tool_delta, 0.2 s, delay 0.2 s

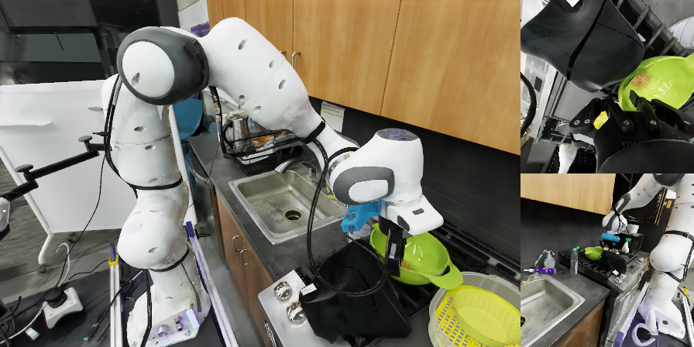R 314 506 435, 19 98 -3, 55 -8 83, 45. Camera 834, -2 48 88, 100 5 0

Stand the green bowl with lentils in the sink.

R496503528497499502460
